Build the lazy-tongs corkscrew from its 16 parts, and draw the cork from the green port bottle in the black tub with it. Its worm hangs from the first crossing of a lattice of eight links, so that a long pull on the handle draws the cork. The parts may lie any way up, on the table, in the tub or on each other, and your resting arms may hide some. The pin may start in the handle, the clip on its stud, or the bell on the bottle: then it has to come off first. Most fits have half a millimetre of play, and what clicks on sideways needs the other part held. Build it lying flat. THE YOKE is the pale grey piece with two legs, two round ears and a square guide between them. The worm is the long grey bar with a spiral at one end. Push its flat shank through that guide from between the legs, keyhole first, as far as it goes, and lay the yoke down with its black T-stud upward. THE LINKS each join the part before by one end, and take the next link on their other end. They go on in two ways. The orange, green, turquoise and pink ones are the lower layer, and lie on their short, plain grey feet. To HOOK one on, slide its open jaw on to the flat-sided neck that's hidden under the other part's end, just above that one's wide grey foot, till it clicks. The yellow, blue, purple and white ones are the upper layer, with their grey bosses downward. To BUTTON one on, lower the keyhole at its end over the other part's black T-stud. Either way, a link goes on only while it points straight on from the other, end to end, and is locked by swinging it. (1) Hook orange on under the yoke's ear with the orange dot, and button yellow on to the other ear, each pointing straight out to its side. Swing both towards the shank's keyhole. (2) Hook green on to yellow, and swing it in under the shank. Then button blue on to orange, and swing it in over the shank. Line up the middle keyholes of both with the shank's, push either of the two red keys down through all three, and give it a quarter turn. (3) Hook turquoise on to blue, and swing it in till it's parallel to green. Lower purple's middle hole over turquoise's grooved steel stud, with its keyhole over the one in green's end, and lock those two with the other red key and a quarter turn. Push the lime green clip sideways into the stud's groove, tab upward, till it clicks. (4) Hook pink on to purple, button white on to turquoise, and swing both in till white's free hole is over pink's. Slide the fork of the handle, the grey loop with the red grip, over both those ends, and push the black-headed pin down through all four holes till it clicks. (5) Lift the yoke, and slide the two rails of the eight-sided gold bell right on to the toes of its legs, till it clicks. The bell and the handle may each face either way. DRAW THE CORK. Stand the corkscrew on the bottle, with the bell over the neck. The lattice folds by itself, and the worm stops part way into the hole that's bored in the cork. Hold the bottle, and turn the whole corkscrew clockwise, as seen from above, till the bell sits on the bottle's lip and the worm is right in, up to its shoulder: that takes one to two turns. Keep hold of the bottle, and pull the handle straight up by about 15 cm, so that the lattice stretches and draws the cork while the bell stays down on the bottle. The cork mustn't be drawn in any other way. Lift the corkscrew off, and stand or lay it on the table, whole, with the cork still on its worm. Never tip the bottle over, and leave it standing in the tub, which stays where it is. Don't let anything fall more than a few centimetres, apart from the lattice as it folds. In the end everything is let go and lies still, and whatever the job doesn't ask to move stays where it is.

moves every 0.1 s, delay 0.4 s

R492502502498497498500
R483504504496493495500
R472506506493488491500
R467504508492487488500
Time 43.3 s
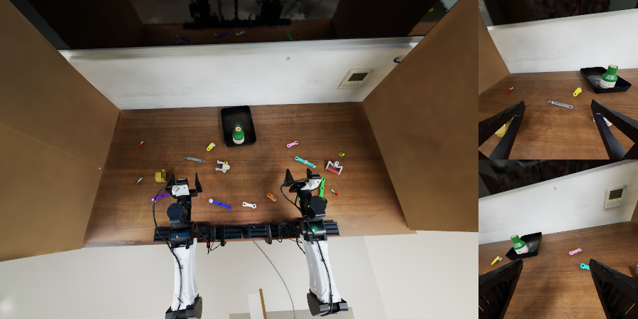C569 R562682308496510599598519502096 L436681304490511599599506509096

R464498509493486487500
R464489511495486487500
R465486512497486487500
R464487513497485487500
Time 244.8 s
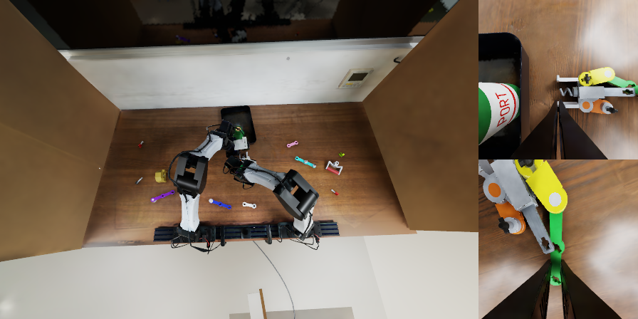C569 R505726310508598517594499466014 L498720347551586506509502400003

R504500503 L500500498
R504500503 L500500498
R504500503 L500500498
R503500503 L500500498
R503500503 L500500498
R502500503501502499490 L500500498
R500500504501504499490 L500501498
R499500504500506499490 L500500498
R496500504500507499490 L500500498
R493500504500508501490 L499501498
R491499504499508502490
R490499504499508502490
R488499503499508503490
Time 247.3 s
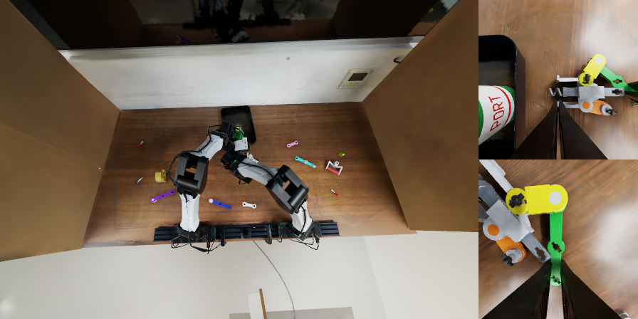C569 R506726315521597515580492441014 L499720345552585504508500400003

R481499495496501507490 L496501504
R481499495496500507490 L496500504
R482499494496500508490 L496500504
R484499494496499507490 L496500504
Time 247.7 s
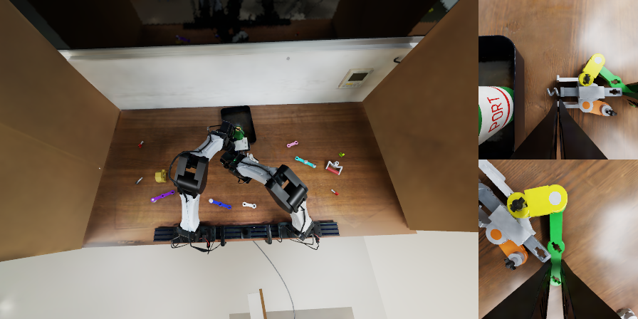C569 R505726315521597515578493438014 L499720345552585504508499400003

R486499494496499507490 L496500504
R487499495497498506490 L496500504
R488499495497497505490 L496501504
R489499495498497504490 L496501504
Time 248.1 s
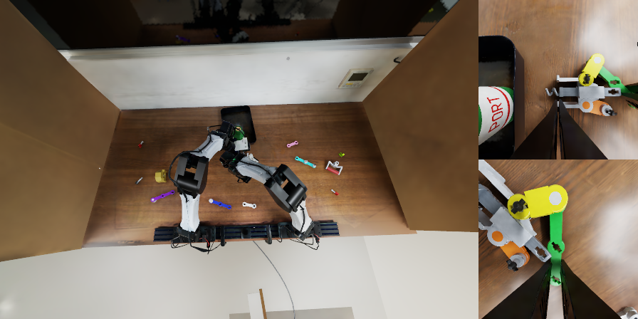C569 R505726316521597514576493436014 L499720345552585504508499400003

R489499495498497504490 L496500504
R490499496498497504490 L496500504
R490499496498497504490 L496501504
R490499496498497504490 L496500504
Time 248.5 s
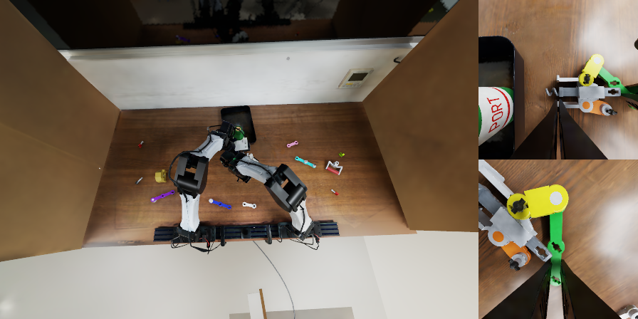C569 R505726316519597513575494435014 L499720345552585504507500400003

R490499496498497504490 L496501504
R490499496498497503490 L496500504
R490499496498497503490 L496500504
R490499496498496503490 L496500504
R491499496499496503490 L496501504
R491499496499496503490 L497501504
R491499496498496503490 L496501504
R491499496498496503490 L496500504
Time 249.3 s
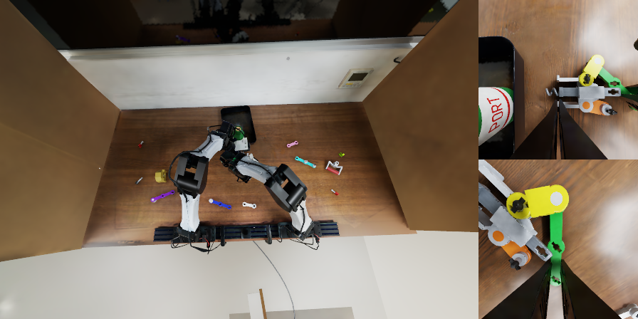C569 R504726316519597512575494434014 L499720345552585503507500400003

R491499496499496503490 L496500504
R493499498499497502490 L496500504
R496500499499499502490 L496500504
R497500500 L496501504
R499500501500500501490 L496501504
R501501502500501500490 L496500504
L496500504
L496500504
L496500504
L496501504
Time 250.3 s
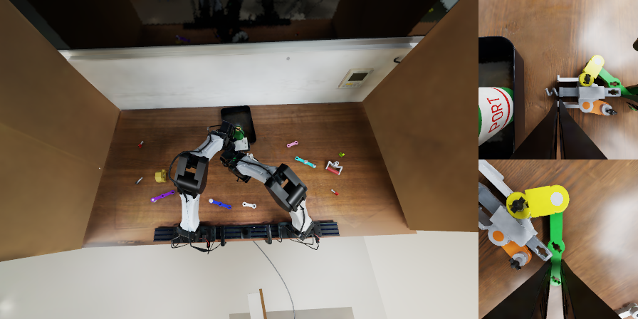C569 R504726316518598512575494434014 L499720345552585503507500400003

L496501504501498502498
L496501504
L496500504
L497500504
L497500504
L497500504
L497500504
L497500504
L497500504
R501501501501499499514 L497500504
R501501501501499499508 L497500504
R502500500500499499505 L497500504
R509499495499500496500 L497500504
R508499496499500496500 L497500504
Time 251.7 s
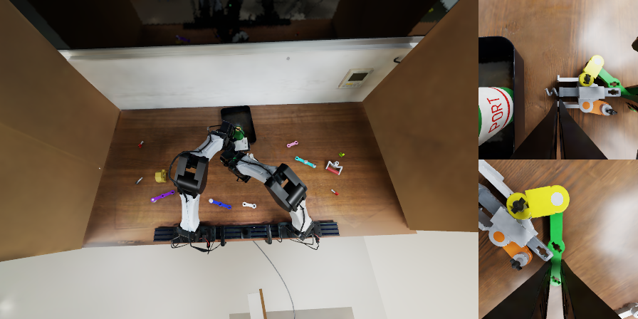C569 R504726316518598512574495433014 L499720345552585503507500400003

R507499497500500497500 L497500504
R506499497 L497500504
R505499498 L497500504
R505500498 L497500504
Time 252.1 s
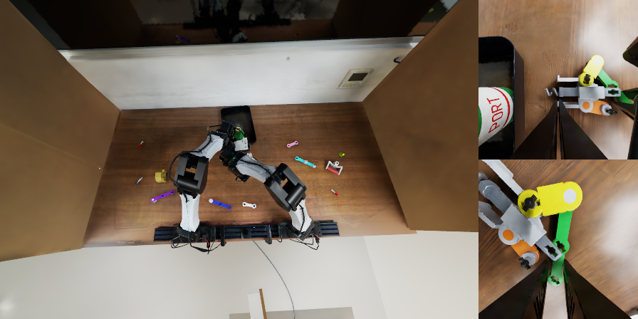C569 R502726317515598513575497434021 L499720345552585503507500400003

R504500498 L497500504
R504500498 L497500504
R503500498 L497500504
R503500498 L497500504
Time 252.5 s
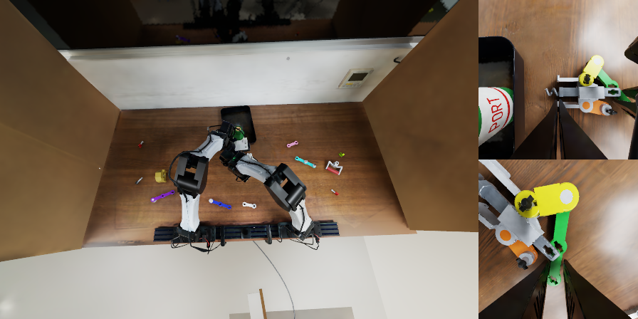C569 R502726317516598513575496434021 L499720345552585503507500400003

R502500498 L497500504
R501500499 L497500504
L497500504
L497500504
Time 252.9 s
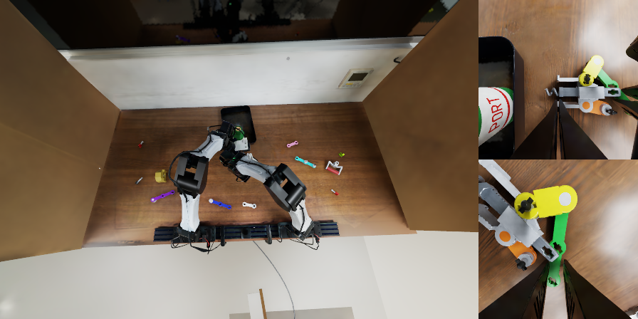C569 R503726317517598513575496434021 L499720345552585503507500400003

R499499499501503500500 L497500504
R497499499504505501500 L497500504
R497498500506508501500 L497500504
R497498501507509501500 L497500504
R496498503506508501500 L497500504
R496498504504506502500 L497500504
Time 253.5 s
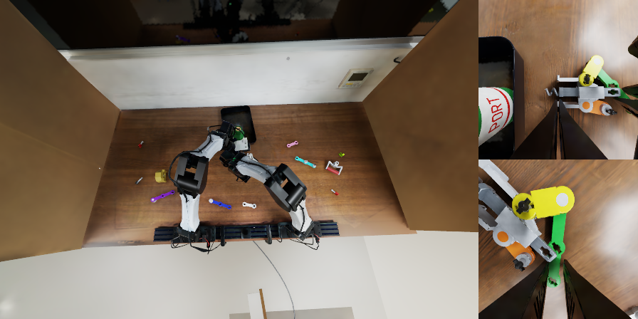C569 R503726316518597514575496433021 L499720345552585503507500400003

R496498504503504502500 L497500504
R496498504502502502500 L497500504
R496498504502502502500 L497500504
R496498504502502502500 L497500504
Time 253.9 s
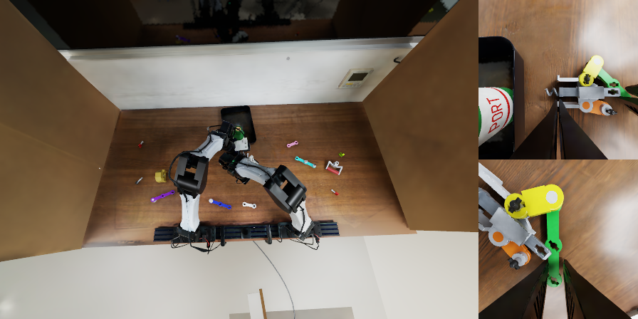C569 R504726315520597516570497429021 L499720345552585503507500400003

R496498504502501502500 L497500504
R497498503 L497500504
R498498503 L497500504
R499498502 L497500504
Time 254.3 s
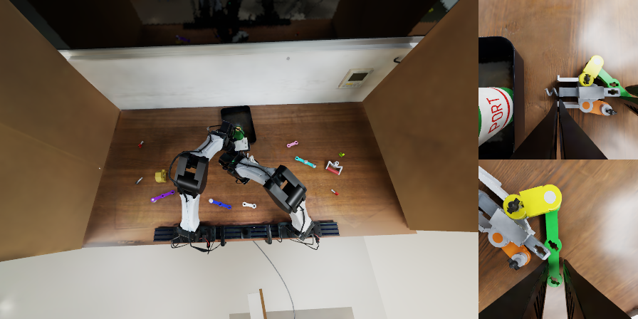C569 R504726315520597516569498428021 L499720345552585503507500400003

R499498502 L497500504
R499498502 L497500504
R499498501 L497500504
R499498501 L497500504
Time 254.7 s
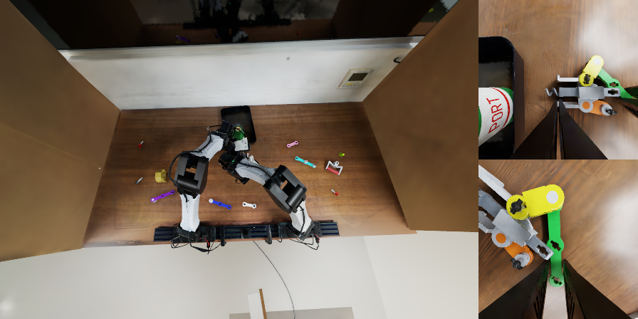C569 R503726316519597517569499427021 L499720345552585503507500400003

R499498501 L497500504
R499498501 L497500504
R499498501 L497500504
R499498501 L497500504
R499498501 L497500504
R499499501501500500479 L497500504
R499499501500500500479 L497500504
R499499501500500500487 L497500504
R499499501500500500487 L497500504
R499499500500500500487 L497500504
L497500504
L497500504
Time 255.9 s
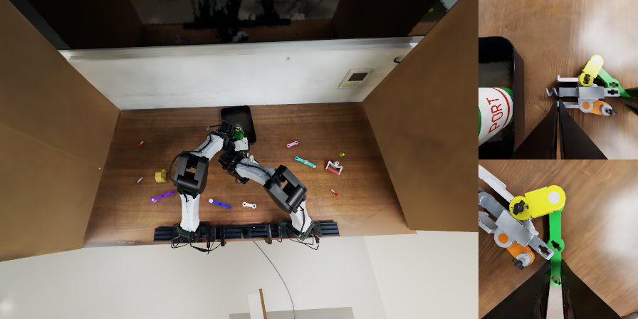C569 R503726316519597518569500427014 L499720345552585503507500400003

L497500504
R498499501 L497500504
R498500501 L497500504
L497500504
L497500504
L497500504
L497500504
L497500504
R499501497500498499490 L497500504
R499501494499497499490 L497500504
R498501491499495499490 L497500504
R498502490499494499490 L497500504
R499502492499495499490 L497500504
R499502491499493499490 L497500504
R499502490500492499490 L497500504
R498502489500491499490 L497500504
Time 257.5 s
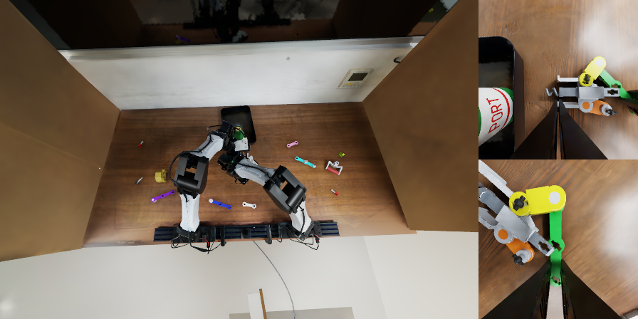C569 R502726315519597518569499428014 L499720345552585503507500400003

R499501490500490500490 L497500504
R502501493500492500490 L497500504
R504501496499494499490 L497500504
R504501497499495499490 L497500504
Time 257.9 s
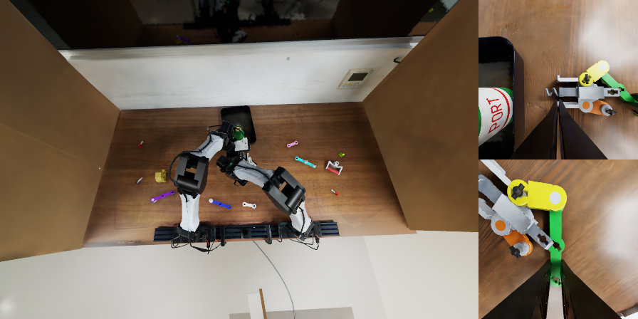C569 R501726313519596518572499430014 L499720345552585503507500400003

R504501498499496499490 L497500504
R504501498500496499490 L497500504
R504501498500496499490 L497500504
R504501498500497499490 L497500504
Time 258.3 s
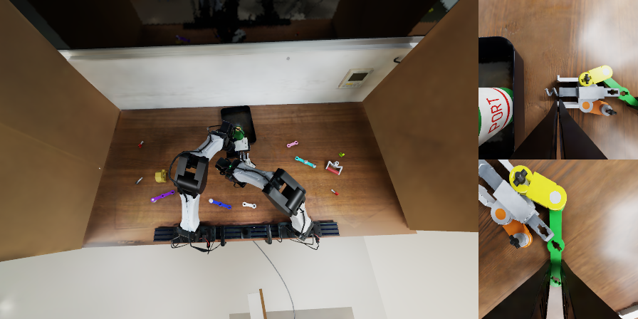C569 R500726312518597519575499433014 L499720345552585503507500400003

R504501498 L497500504
R503501499 L497500504
R502501499 L497500504
R502501500 L497500504
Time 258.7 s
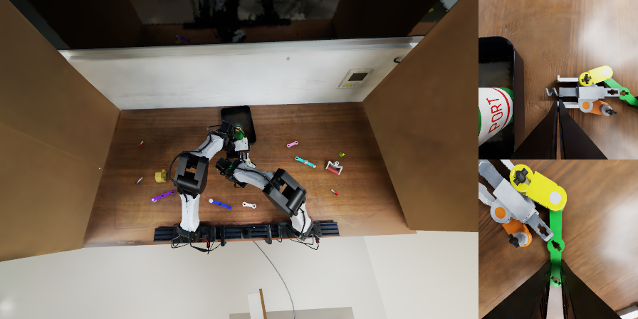C569 R500726311518597519576499435014 L499720345552585503507500400003

R502501500 L497500504
L497500504
L497500504
L497500504
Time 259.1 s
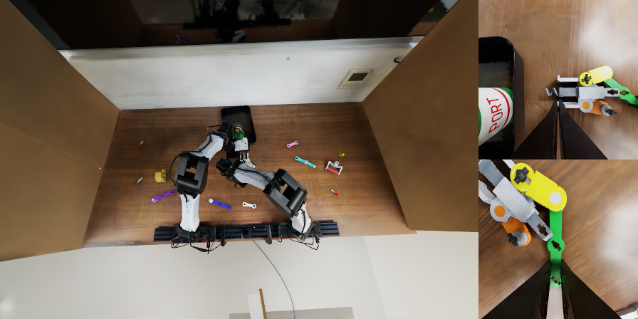C569 R501726311518596519577499437014 L499720345552585503507500400003

L497500504
L498500503
L499500502500499500498
R501501499499500500514 L499500502500499500514
R501500499499500500510 L498500502501499501514
R501501499499500500507 L498500502501499501510
R500500499 L498500503
L498500503
L498500503
L498499502
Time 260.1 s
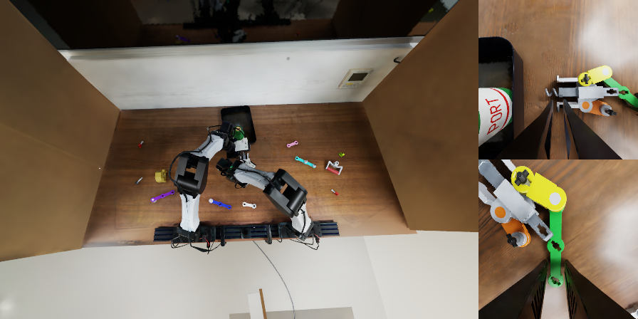C569 R501726311518596520577498437024 L500720345552585503507500400015

L498499502
L498499502
L498499501
L498499502
L498499501
L498500501
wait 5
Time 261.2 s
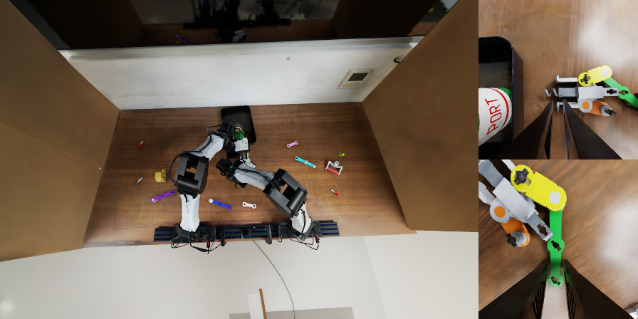C569 R501726311518596519577498437023 L500720345552585503507500400015

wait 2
R499494500 L495496502
R497488498 L492493502
R495465497 L489475503
R491445497 L487457502
R499450500502499506500 L494460510505499504500
R512467501501497508500 L508459526514500505500
R530485496496494505500 L516461534517500507500
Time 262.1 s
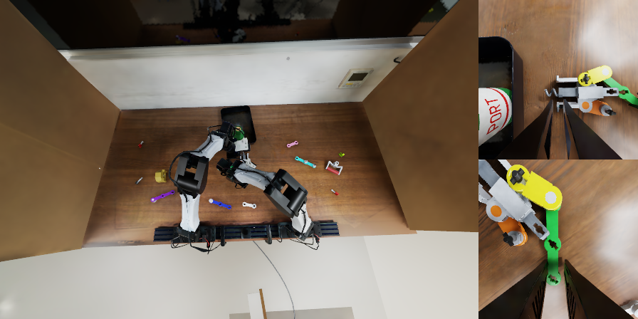C569 R502725310520596517577495437023 L499720344552586502507498400015

R543497492492491502500 L519466531516500509500
R539500493492490502500 L518471529514499508500
R536497492493488503500 L515479528512498510500
R536496492493487504500 L513484527510497511500
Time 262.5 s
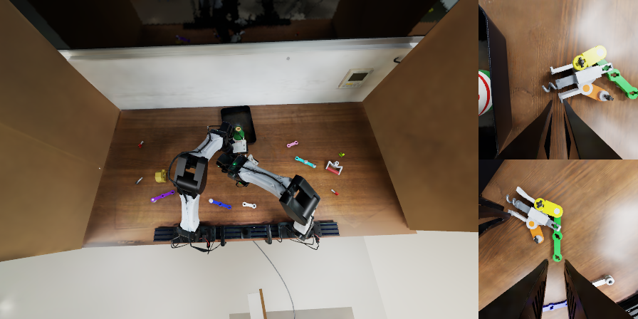C569 R504709309514597519578501438023 L494720340539592497508493401015

R535497492493488504500 L514485527511497510500
R534498492493487504500 L515482527511497508484
R532499491492487503500 L514480526511497507484
R529500490492488502500 L514479526511497505500
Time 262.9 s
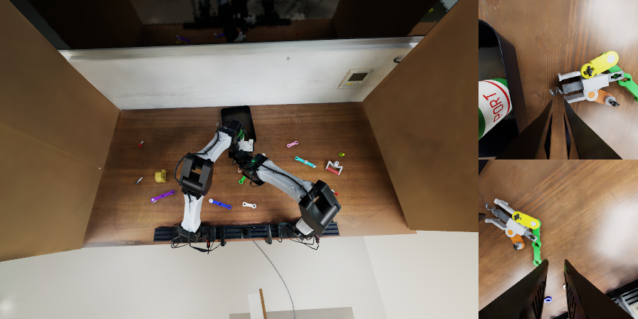C569 R518707307510599513582499442023 L497719344523597503506502400015

R523501490493489502500 L514480524510497503500
R519502490494490502500 L514480522509497500500
R516503491494491501500 L513481520508498499500
R513503492495493501500 L513480518507498497500
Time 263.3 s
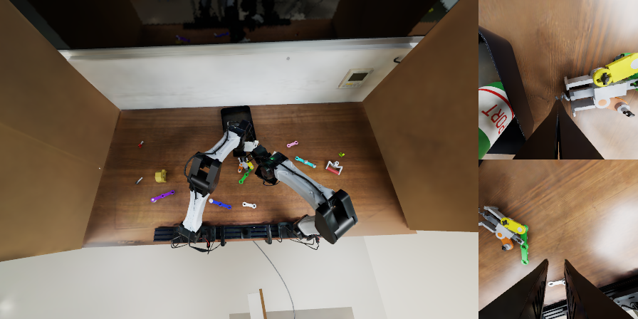C569 R530704306504599509586501449023 L499721346506600507505507400000

R511504493495494501500 L514478518507498496500
R510504493495495501500 L515477518507499495500
R510503493496495500500 L515478517507499494500
R509503492496495500500 L515478516507499494500
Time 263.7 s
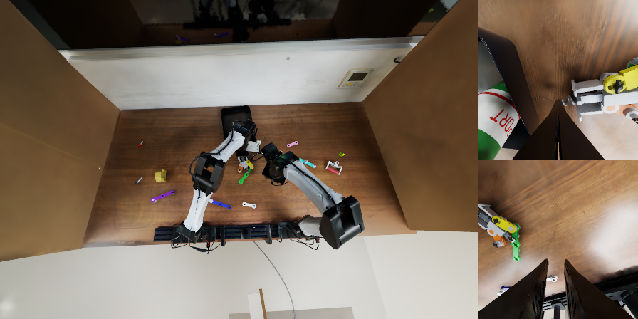C569 R536702305501600506589502454023 L499722348498599511505511401000

R509503493496496500500 L515479516506499494500
R507505494496497500500 L515479516506499494500
R504506494496498500500 L515478516506499493500
R502506494496498500500 L515477515506499492500
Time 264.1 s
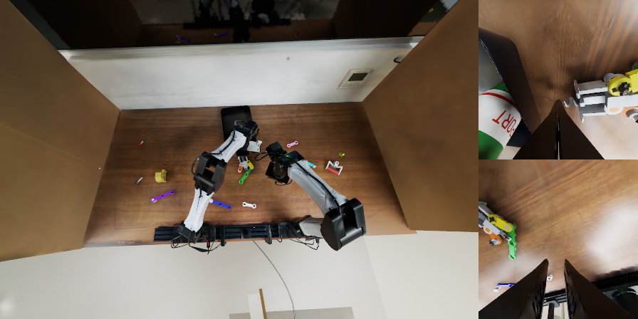C569 R539702305500600505591502458023 L499722349495599512505512401000

R501505494496498500500 L515477515506499492500
R502505494497499500500 L515477515506499492500
R502505495497499500500 L513480512505499493500
R501505496 L510486507503499494500
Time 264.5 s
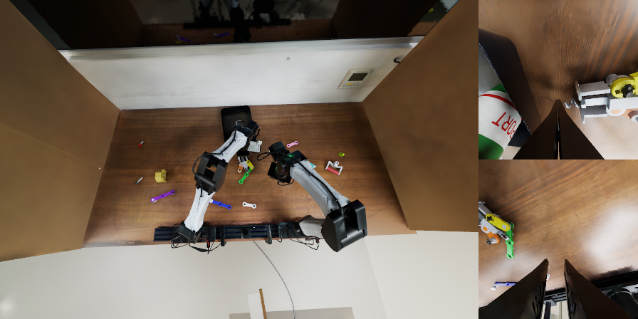C569 R541701304500600504591502459023 L499722349493599512504512401000

R500503498 L507490503501500496500
R500503498 L505492502501500497500
R501503498 L503494501
R500502499 L501496500
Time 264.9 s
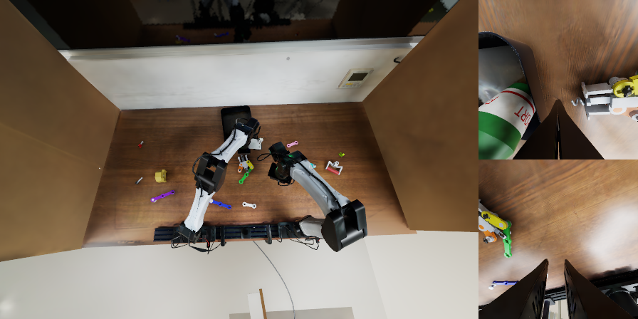C569 R541702303500600503592501460023 L501719352496599516506516401000

L500497500
L500496500
L500497500
L500497500
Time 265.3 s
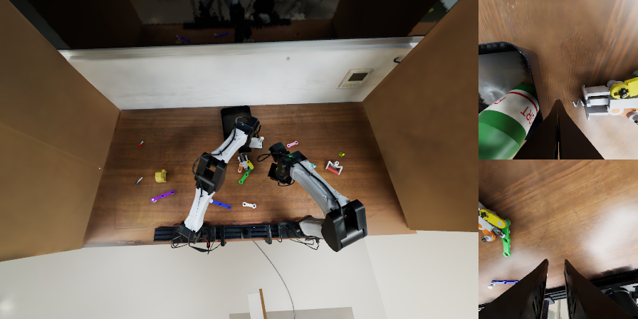C569 R541702303499600502592501460023 L503718352498599516506516402000

L500497500
L500497500
L500497500
L500497500
L499497500
L499497501
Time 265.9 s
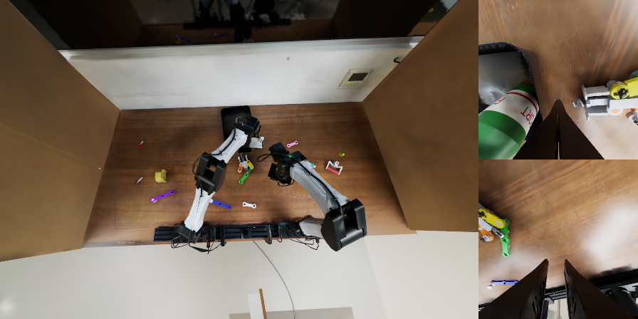C569 R541703303500600501592501460023 L503718352499599516506516401000

L499499500
hold
hold
hold
hold
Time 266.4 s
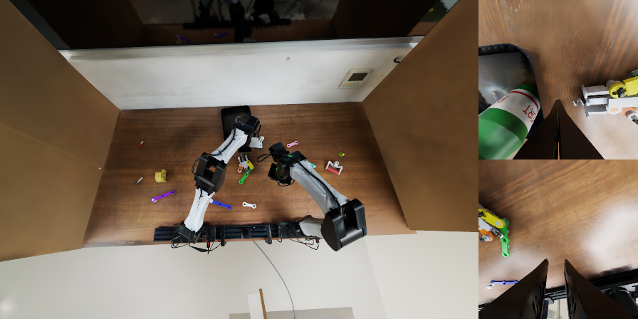C569 R541703303500600501592501460023 L503717353499599517506517402000

L497502498500496500500
L494504496500493500500
L490505492500487500500
L487506490499482500500
L487512492499482501500
L489517495500484501500
L491521497500489501500
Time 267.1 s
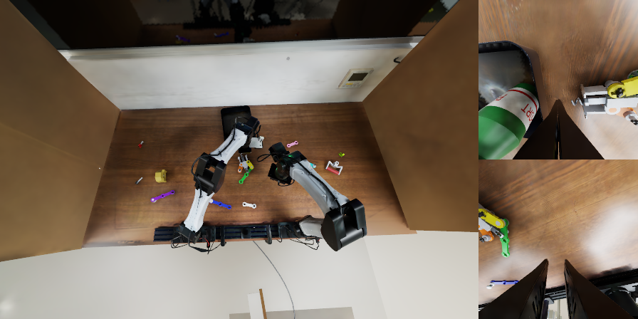C569 R541703303500600501592501460023 L503717352499599517510517402000

L492521497500493502500
L494514499500496502500
L494509499499498502500
L496507497
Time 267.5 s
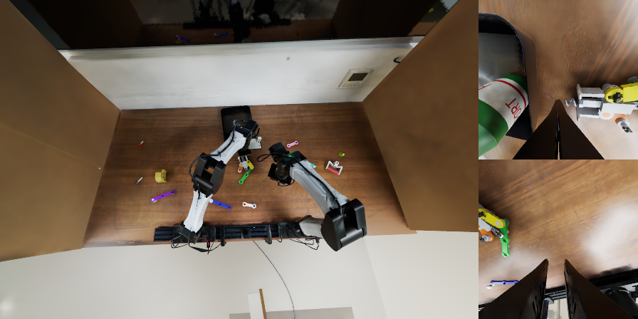C569 R541703303500600501592501460023 L501720349498599516524516404000

L498507495
L498507493
L499506494
L500504493
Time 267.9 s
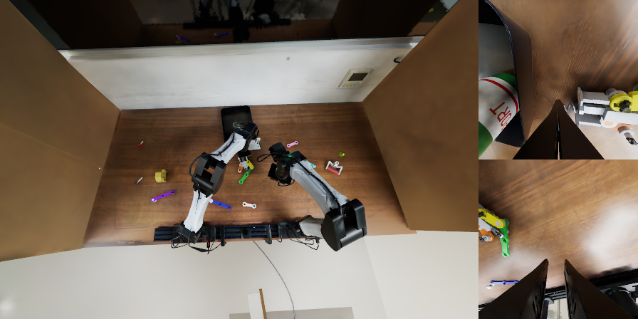C569 R541703303500600501592501460023 L500723349497599516528516405000

L500503493
L500503493
L500503493
L500503493
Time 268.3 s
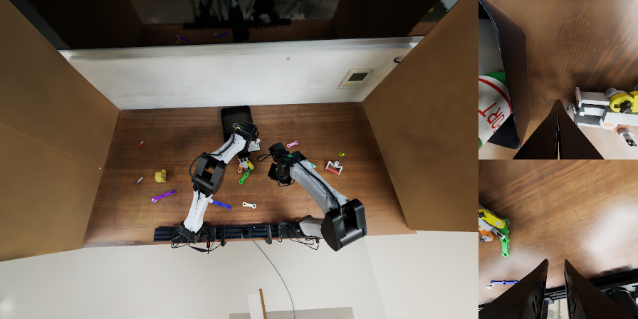C569 R541703303500600501592501460023 L500724347496599515528516405000

L500503493
L499503493
L499503493
L499503493
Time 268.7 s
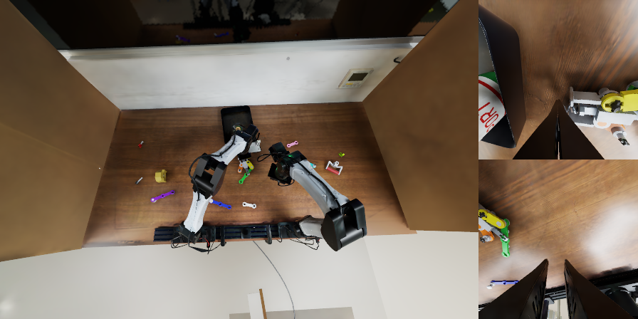C569 R541703303500600501592501460023 L501724345497599515528516405000

L500503494
L500503494
L499504495
L499504495
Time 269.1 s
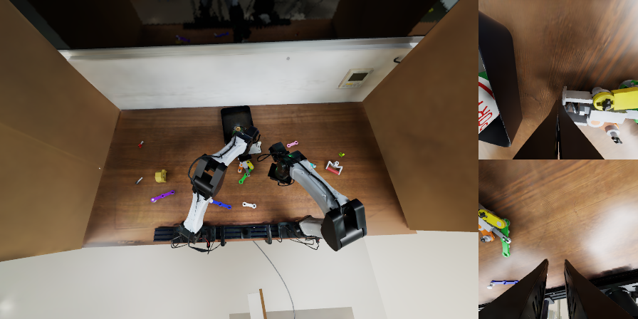C569 R541703303500600501592501460023 L501724343497599515528516405000

L499504495
L499504496
L498504497
L498504497
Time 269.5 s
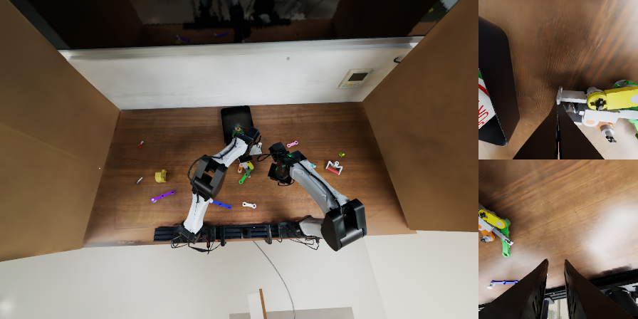C569 R541703303500600501592501460023 L502723342497599515528516405000

L498504498
L498504498
L498504498
L498503498
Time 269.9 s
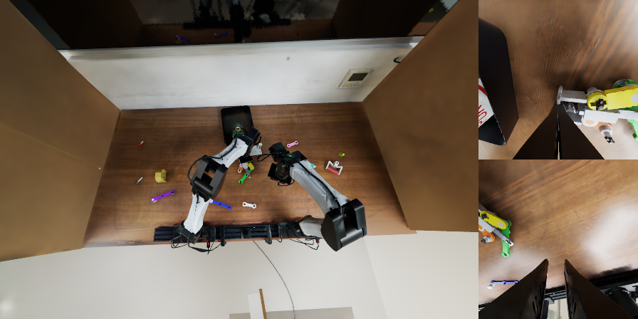C569 R541703303500600501592501460023 L502723341497599516528516405000

L499502499
hold
hold
hold
